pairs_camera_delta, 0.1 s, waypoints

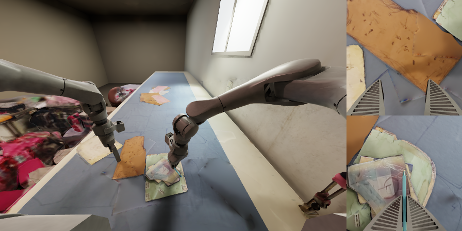R 3 293 618, -12 76 64, 80 -30 51, 6. L -352 239 646, 1 87 50, 73 34 -60, 94. Base. Camera 611, 0 -87 -50

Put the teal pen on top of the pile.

R: position x=-13 y=+6 z=-4 rotation rx=-0.2 ry=+2.4 rz=+1.3 grip=-5 | L: position x=-1 y=+0 z=+0 rotation rx=+0.1 ry=-0.3 rz=+0.0 grip=+1 | base forward=+0 left=+0 turn_left=+0.0
